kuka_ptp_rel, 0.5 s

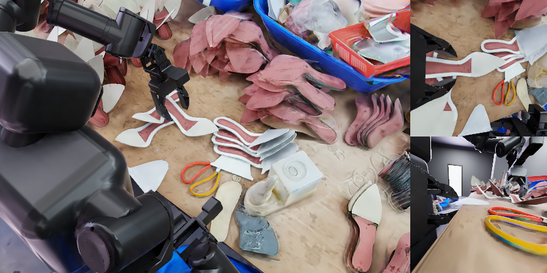R joints 31 -22 -1 -118 -64 67 31, 178 -38 2, 16 95 -26, 9 -28 -96, 31. L joints -91 43 -113 -100 43 31 -38, 439 96 29, -4 -40 -91, -100 9 0, 62. Camera -70 -452 1038, 41 35 -84, 64 -77 0

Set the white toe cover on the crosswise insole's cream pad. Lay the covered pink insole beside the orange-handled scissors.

R: PTP_REL {A1 -0.17, A2 -0.61, A3 0.36, A4 0.48, A5 -0.69, A6 -0.40, A7 -0.15}
R: GRIP(0.0)
L: PTP_REL {A1 0.10, A2 0.00, A3 0.03, A4 0.41, A5 0.12, A6 -0.46, A7 -0.35}
L: GRIP(29.6)
